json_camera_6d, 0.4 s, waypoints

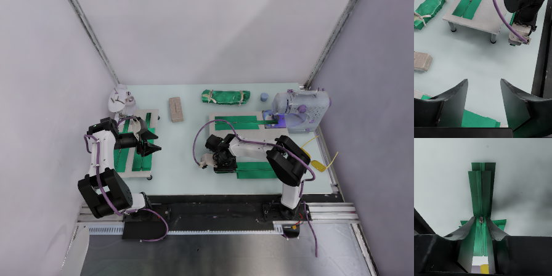R 115 151 995, -1 52 85, -1 -85 52, 16. L -210 17 866, 89 -12 45, 35 79 -50, 54. Camera 958, -2 -51 -86
{"right": {"position": [0.115, 0.151, 0.995], "rotation": [-1.000, 0.000, -0.015, -0.008, -0.853, 0.521], "gripper": 0.016}, "left": {"position": [-0.210, 0.017, 0.866], "rotation": [0.297, -0.597, -0.745, 0.353, 0.794, -0.496], "gripper": 0.054}}

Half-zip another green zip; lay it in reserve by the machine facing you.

{"right": {"position": [0.118, 0.147, 0.987], "rotation": [-1.000, 0.003, -0.017, -0.011, -0.854, 0.521], "gripper": 0.016}, "left": {"position": [-0.210, 0.017, 0.865], "rotation": [0.298, -0.598, -0.744, 0.353, 0.794, -0.496], "gripper": 0.054}}
